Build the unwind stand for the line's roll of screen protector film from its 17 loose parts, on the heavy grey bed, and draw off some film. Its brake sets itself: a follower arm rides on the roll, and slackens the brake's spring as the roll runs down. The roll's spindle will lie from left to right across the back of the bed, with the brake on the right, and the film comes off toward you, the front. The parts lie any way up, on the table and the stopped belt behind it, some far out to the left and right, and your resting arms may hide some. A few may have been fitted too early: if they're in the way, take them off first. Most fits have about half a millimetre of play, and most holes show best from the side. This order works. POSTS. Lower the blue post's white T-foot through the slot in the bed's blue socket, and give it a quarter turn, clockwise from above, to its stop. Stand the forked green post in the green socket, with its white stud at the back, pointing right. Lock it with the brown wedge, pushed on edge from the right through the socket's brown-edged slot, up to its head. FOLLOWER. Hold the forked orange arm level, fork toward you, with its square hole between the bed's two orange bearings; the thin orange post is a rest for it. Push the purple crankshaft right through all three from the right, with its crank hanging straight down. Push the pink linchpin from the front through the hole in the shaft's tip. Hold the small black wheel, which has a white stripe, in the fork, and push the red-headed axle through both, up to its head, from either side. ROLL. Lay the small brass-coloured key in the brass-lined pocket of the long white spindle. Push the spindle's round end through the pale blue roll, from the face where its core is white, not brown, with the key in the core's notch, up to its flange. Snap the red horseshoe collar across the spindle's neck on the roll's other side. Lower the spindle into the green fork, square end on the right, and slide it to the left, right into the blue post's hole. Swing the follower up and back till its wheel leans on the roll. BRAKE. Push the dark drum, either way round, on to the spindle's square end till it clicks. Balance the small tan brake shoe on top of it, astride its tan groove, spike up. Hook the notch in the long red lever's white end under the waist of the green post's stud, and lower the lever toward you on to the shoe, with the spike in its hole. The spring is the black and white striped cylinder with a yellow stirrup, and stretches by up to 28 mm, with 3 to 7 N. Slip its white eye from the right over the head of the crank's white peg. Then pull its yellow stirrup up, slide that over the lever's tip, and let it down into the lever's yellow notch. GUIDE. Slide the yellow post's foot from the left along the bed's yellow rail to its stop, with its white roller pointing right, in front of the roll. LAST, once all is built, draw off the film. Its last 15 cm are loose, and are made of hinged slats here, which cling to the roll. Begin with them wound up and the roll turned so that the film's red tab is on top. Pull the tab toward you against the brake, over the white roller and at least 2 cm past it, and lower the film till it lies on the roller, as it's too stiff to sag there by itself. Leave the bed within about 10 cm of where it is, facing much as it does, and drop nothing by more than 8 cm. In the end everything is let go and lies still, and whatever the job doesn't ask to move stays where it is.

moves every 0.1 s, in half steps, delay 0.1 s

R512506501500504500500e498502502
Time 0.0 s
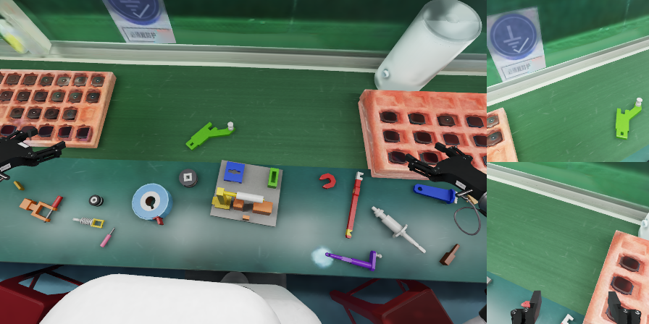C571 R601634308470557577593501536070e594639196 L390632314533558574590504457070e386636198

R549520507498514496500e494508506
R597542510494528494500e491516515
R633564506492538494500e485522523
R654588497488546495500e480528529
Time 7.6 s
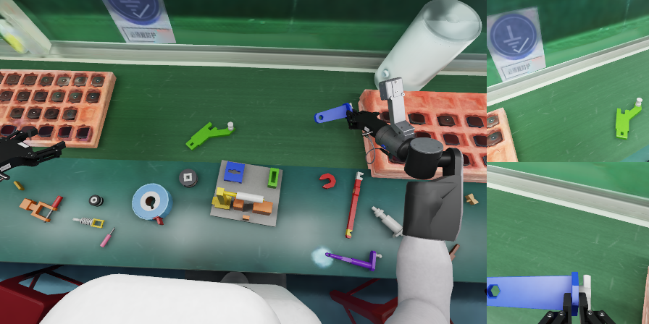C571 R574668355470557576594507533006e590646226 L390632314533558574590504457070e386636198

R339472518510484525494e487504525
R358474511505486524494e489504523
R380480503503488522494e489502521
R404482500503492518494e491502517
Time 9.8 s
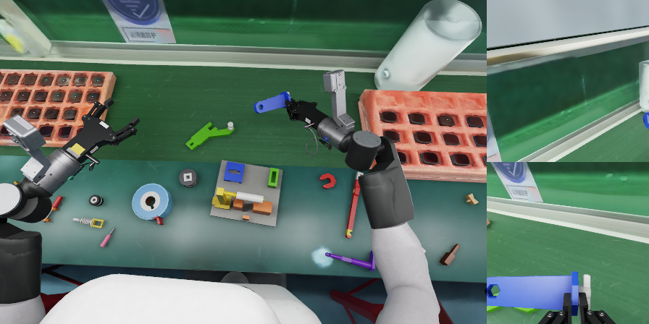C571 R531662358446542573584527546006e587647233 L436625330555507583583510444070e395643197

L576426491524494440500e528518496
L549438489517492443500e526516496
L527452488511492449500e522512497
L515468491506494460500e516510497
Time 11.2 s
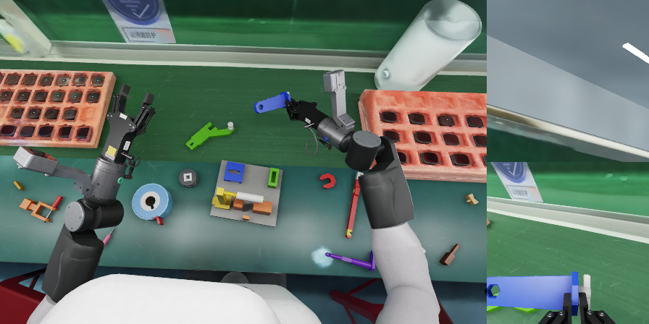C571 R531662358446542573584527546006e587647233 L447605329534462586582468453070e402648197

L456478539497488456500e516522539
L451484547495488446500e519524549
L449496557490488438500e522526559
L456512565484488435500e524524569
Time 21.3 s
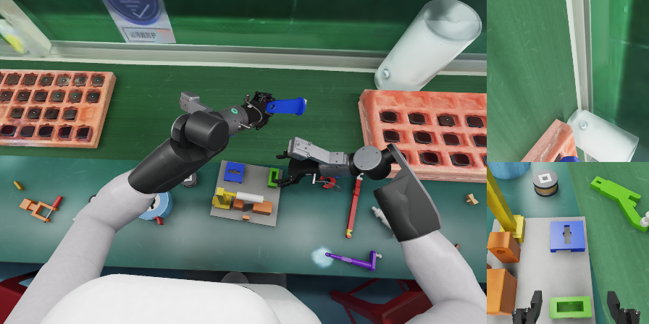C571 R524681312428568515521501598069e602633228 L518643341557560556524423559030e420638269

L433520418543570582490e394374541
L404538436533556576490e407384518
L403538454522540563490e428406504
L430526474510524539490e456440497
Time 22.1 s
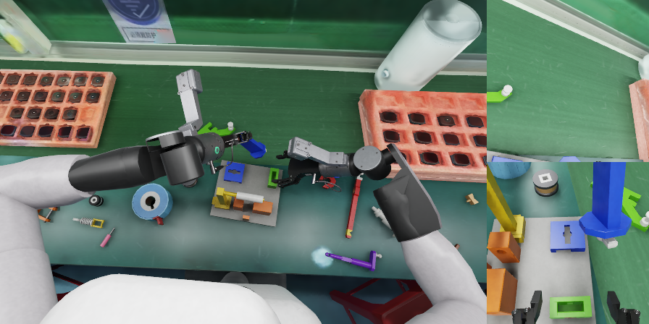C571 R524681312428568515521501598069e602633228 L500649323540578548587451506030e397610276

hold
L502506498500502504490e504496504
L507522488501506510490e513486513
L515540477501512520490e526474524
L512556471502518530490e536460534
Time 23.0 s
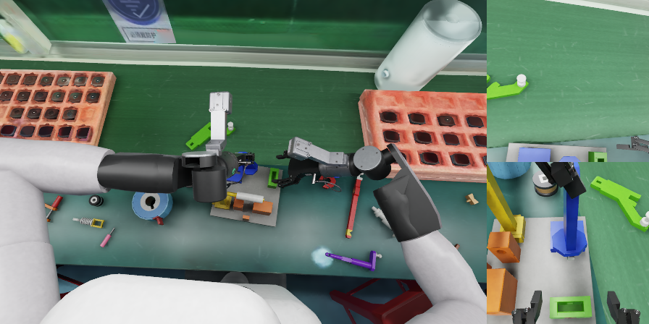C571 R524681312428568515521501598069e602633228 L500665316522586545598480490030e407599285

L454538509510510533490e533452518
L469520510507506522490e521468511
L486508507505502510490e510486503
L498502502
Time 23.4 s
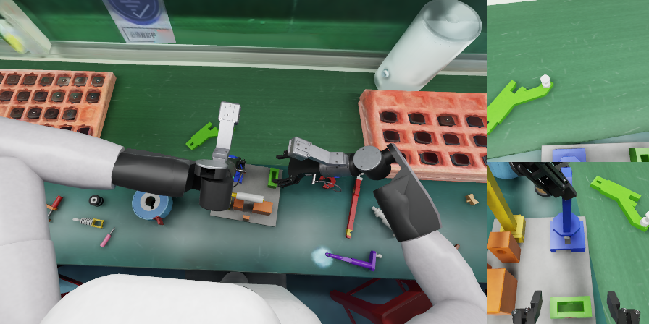C571 R524681312428568515521501598069e602633228 L493672317508587549599500484030e412590288

hold
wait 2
L500502502
L502506500
L502506500
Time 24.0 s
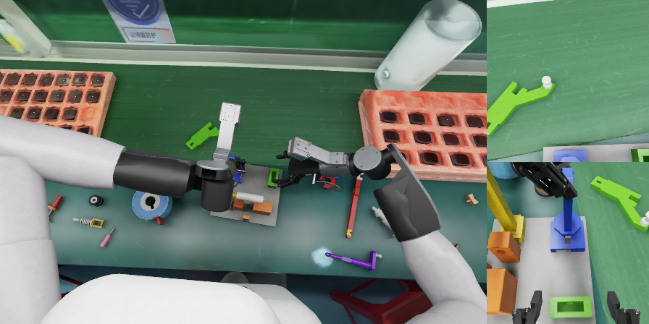C571 R524681312428568515521501598069e602633228 L493673317507586550599501484030e413590288

L502508498
L502510500
L502512498
L500510498
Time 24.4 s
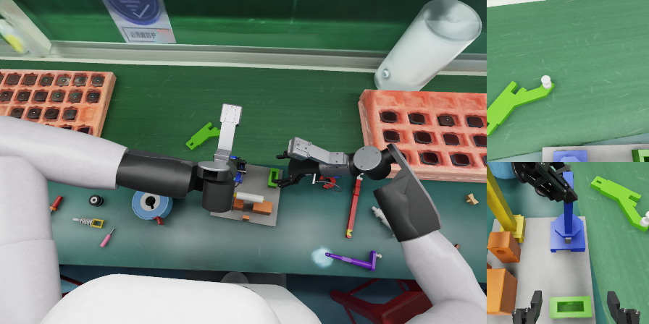C571 R524681312428568515521501598069e602633228 L493674317507586550599501484030e413591288

L500508500
L500508500
L500510500
L502508498
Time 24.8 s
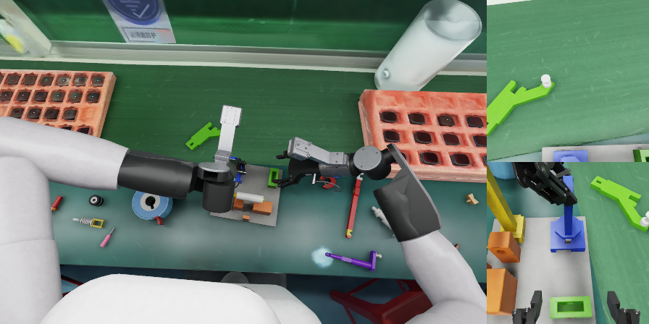C571 R524681312428568515521501598069e602633228 L493675317507586550599501484030e414592288

L502508498
L500510498
L500510498
L500500500
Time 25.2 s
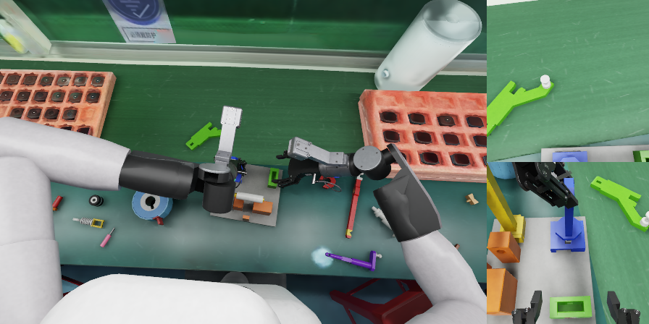C571 R524681312428568515521501598069e602633228 L493676318508586551599501484030e414592288

L500500500500500500490
hold
hold
hold
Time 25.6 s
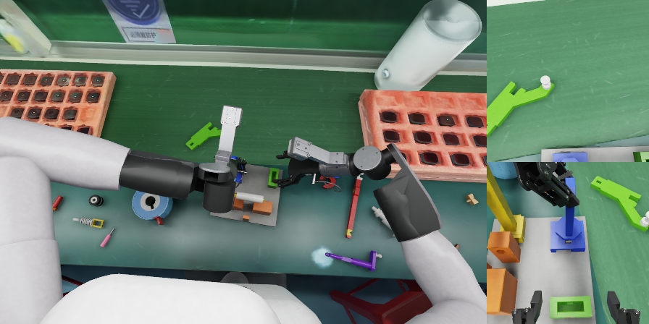C571 R524681312428568515521501598069e602633228 L493676318507586551599501484030e414592288

L500494496
L498486492496500500490
L498488494
L500490504
hold
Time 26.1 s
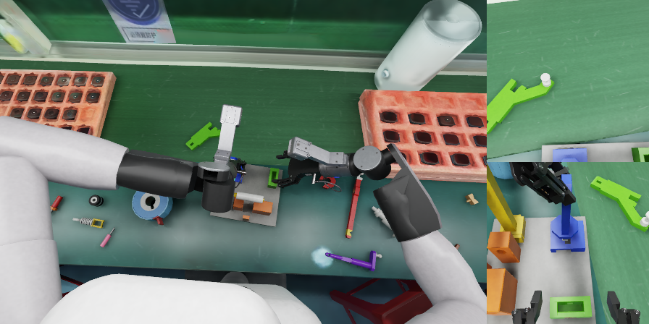C571 R524681312428568515521501598069e602633228 L493674317507587549599501484030e413591288

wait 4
L500502502504500498490
L500506502508498498490
L500510498
L500512494
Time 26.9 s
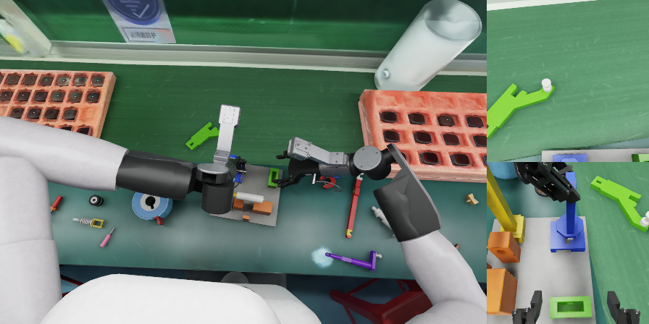C571 R524681312428568515521501598069e602633228 L493674318508585552599500485030e413591288

L502510496
L502510498
L502510498
L502510500
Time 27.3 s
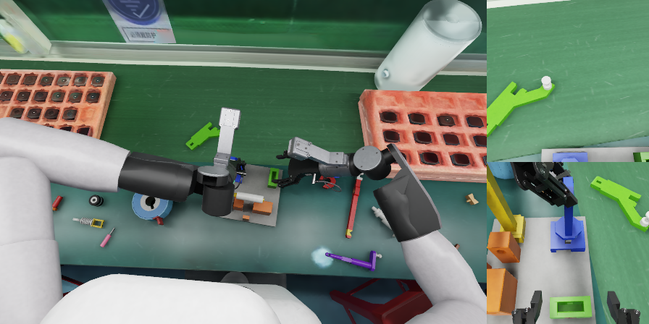C571 R524681312428568515521501598069e602633228 L493676317508585552599500485030e414592288

L502514498
L500500500
L500500500500500500490
hold
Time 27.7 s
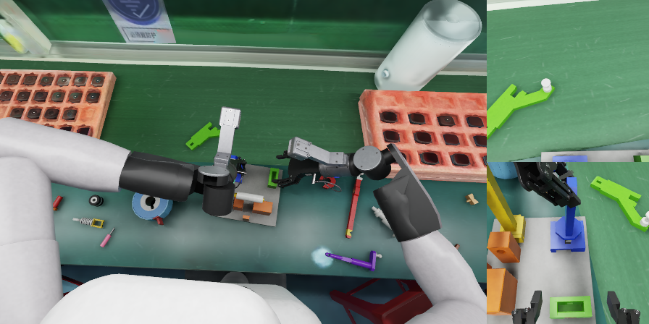C571 R524681312428568515521501598069e602633228 L493676318508585553599500485030e414593288

hold
L502494494
L501486488498502500490
L501488490
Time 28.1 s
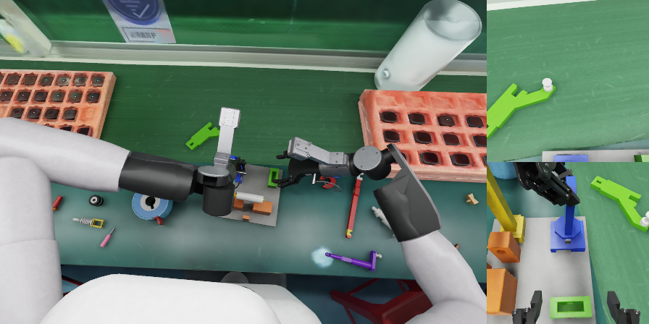C571 R524681312428568515521501598069e602633228 L493675318508585553599500485030e414592288

L502492498
L500498500
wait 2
L502504500
L502506502
L502506502
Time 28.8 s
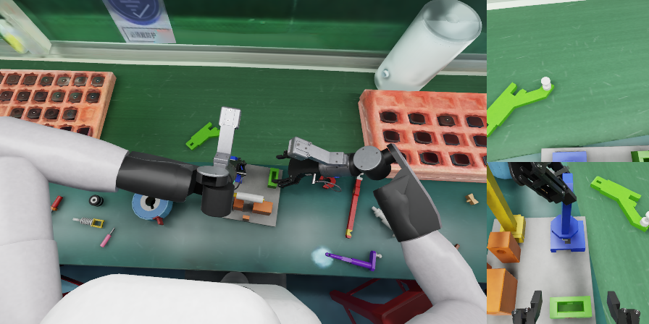C571 R524681312428568515521501598069e602633228 L493674317508585552599500484030e414592288

L502508500
L502510500
L500508500
L500508500
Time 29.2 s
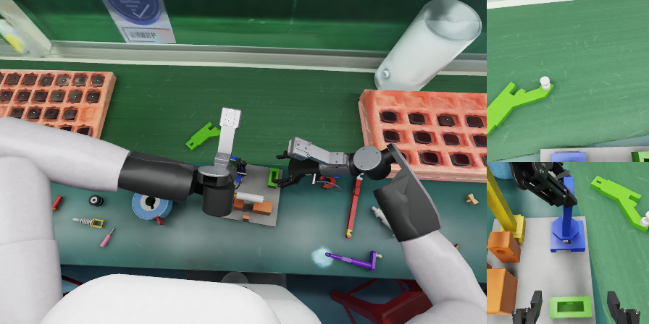C571 R524681312428568515521501598069e602633228 L493675317508585552599500484030e414592288

L500510500e508494504
L500512500e510494503
L500500500
L500500500
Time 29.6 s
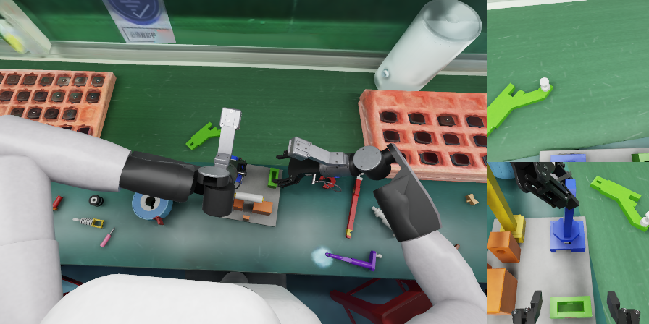C571 R524681312428568515521501598069e602633228 L493676318509585553599500484030e415591289

hold
hold
L498494498
L496486494
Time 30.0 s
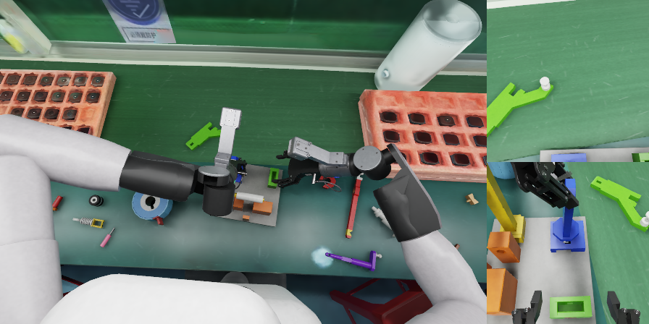C571 R524681312428568515521501598069e602633228 L493676318508585552599500484030e415591289

L498488496
L500494500
hold
hold
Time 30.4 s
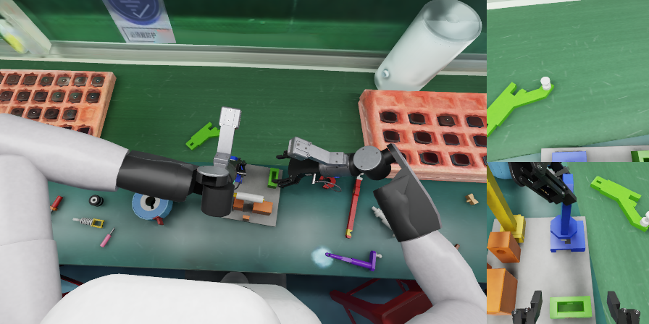C571 R524681312428568515521501598069e602633228 L493674317508585552599500484030e414590289

L498502500
L498506500
L498506498
L498508498
L500510500
L500510500
L500510500
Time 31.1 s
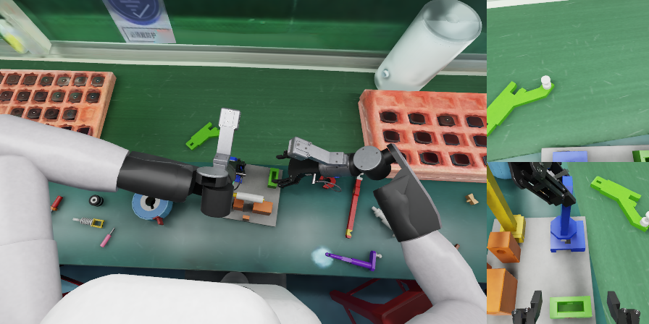C571 R524681312428568515521501598069e602633228 L493676317508585552599500484030e414590289

L500510500
L500514498
L500500500
L500500500500500500490
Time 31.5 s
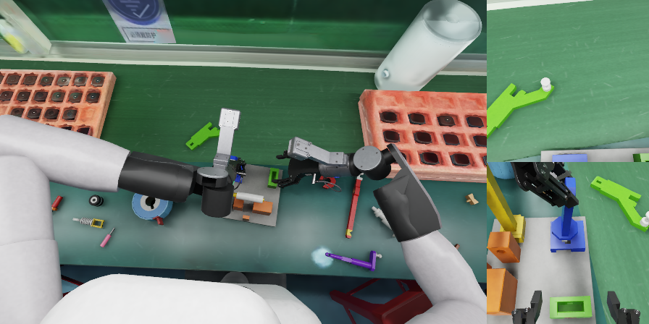C571 R524681312428568515521501598069e602633228 L493676318508584553599500484031e414591289

hold
hold
hold
L500494496
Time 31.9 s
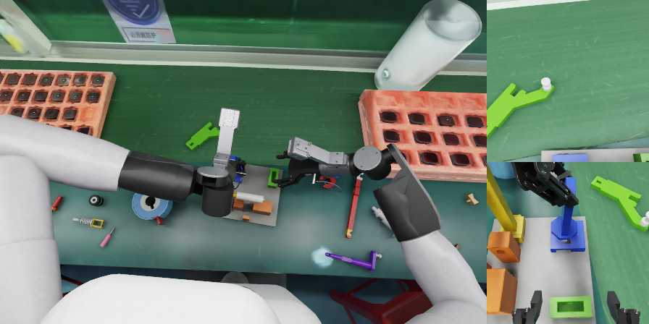C571 R524681312428568515521501598069e602633228 L493676318508584553599500484030e414591289

L502486494498500500490
L500488498
L502492504
hold
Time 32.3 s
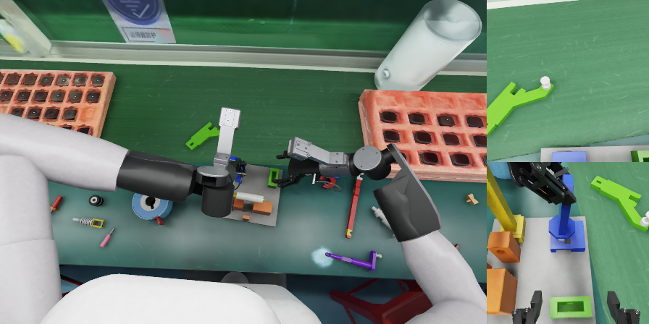C571 R524681312428568515521501598069e602633228 L493674317508585552599500484030e414590289

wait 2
L500500504510500499490
L500504506520500497490
L500508496514502499490
L498512492e512488505
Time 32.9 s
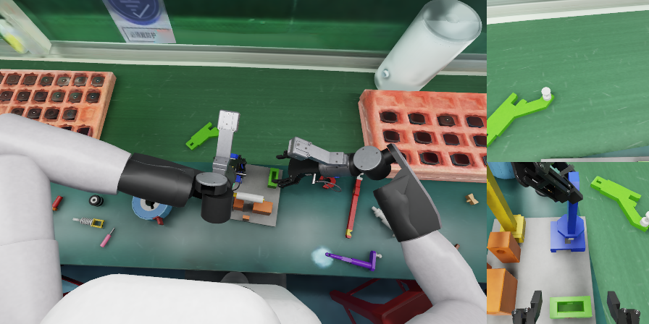C571 R524681312428568515521501598069e602633228 L493674318509580559599500485030e415590289

L500510498e512484503
L500504502
L498506500
L500508500
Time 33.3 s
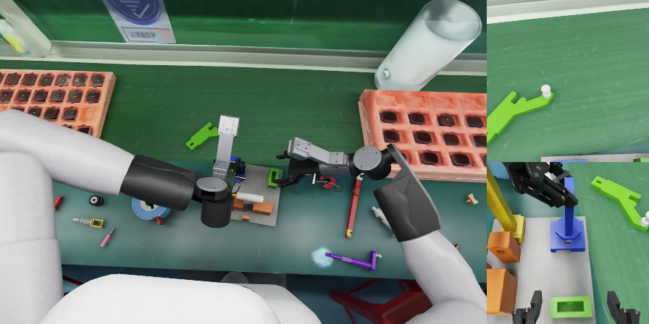C571 R524681312428568515521501598069e602633228 L493676318509580560599500484030e417589289

L500510500
L500500500
L500500500
hold
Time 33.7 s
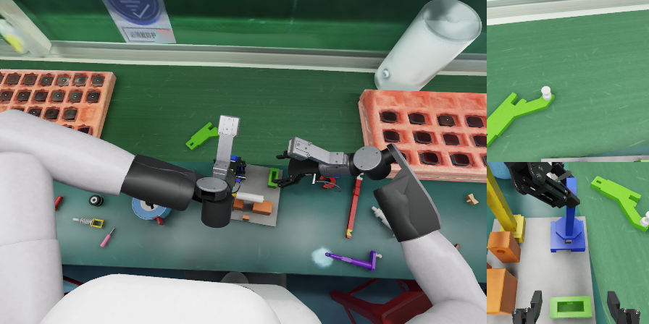C571 R524681312428568515521501598069e602633228 L493676318509579560599500484030e417589289

hold
hold
L500494496
L500486492500498498490
L500486496
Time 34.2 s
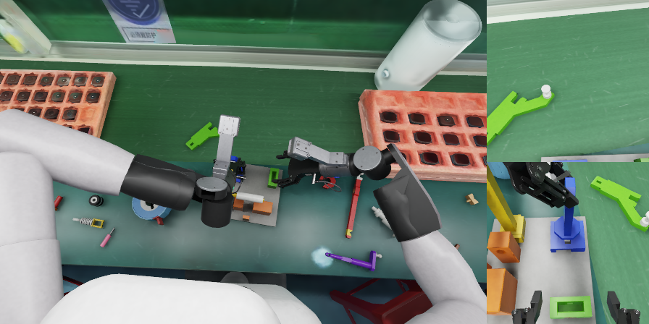C571 R524681312428568515521501598069e602633228 L493675317509580560599500484030e417589289

L500492500
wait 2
L500502500
L502506500
L502506500
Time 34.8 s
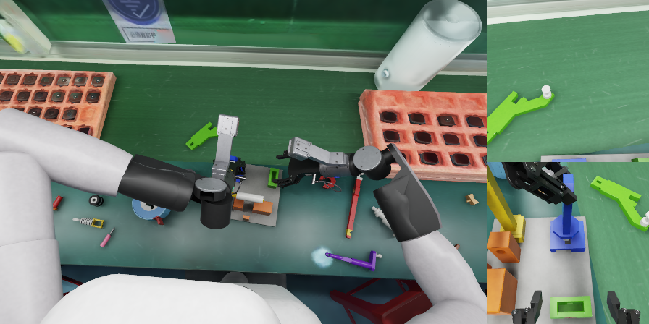C571 R524681312428568515521501598069e602633228 L493674317510580560599500485030e417588289

L502508500
L500510500e512488503
L500508498e512486503
L500504502
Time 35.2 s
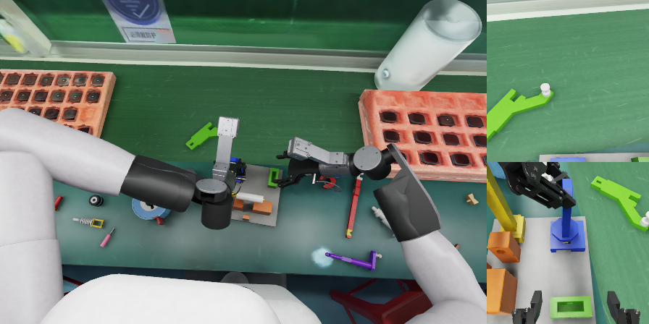C571 R524681312428568515521501598069e602633228 L493676317510580560599499485030e418588290

L500508500
L500510500
L500514500498502502490
L500500500500500500490
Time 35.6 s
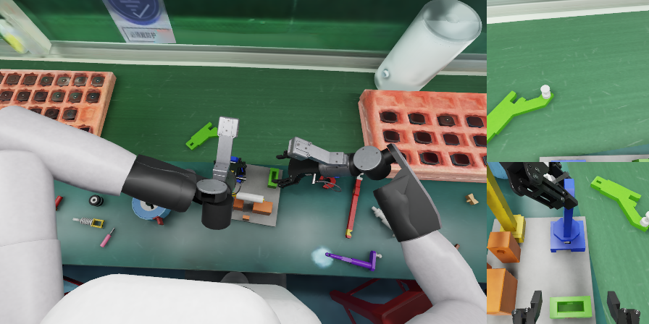C571 R524681312428568515521501598069e602633228 L493676318510579561599499485031e418587290

L500500500
hold
hold
hold
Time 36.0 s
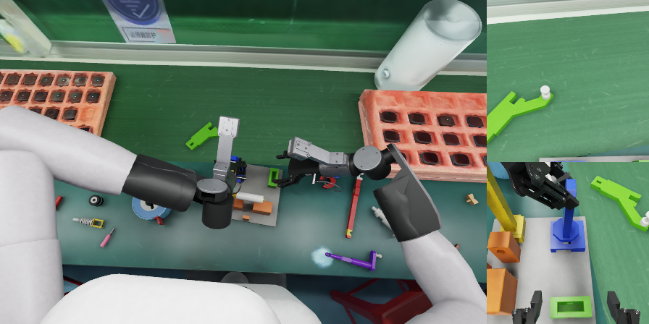C571 R524681312428568515521501598069e602633228 L493676318510579561599499485030e418587290

L498494498498502502490
L496486496
L498486498
L500492500
hold
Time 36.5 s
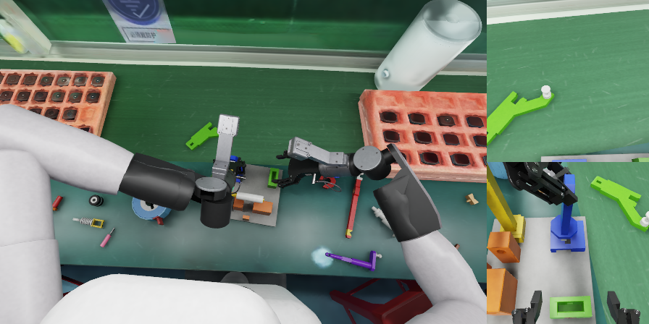C571 R524681312428568515521501598069e602633228 L493674317510580560599500484030e418586290

hold
L498502498
L496504498
L496504498
L498508498
L500510500
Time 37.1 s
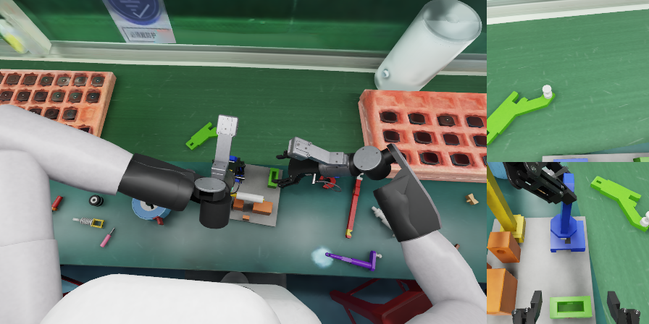C571 R524681312428568515521501598069e602633228 L492675317509580560599500484030e417586290

L500508500
L500506500
L502508500
L502510500
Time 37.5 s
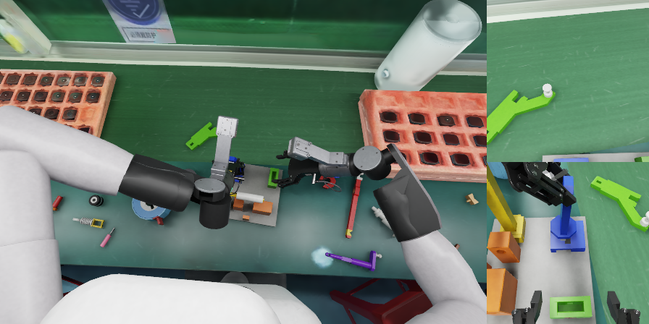C571 R524681312428568515521501598069e602633228 L492676317510580560599500484030e417587290

L500514498498500500490
L500514496
L500500500500500500490
L500500500
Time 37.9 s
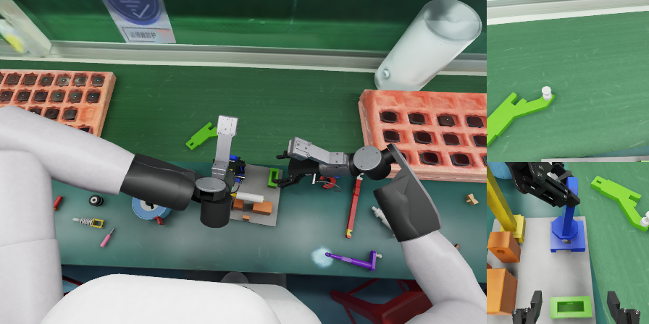C571 R524681312428568515521501598069e602633228 L493676318510579561599500485031e418587290

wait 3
L502494494
L501486490498500500490
L504488494
L502492500
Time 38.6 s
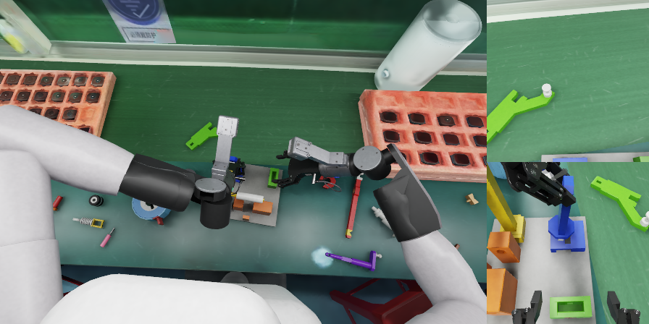C571 R524681312428568515521501598069e602633228 L493675317510580560599500484031e418586290

hold
hold
L502500504510498499490
L504500508522498497490
L506506500516500497490
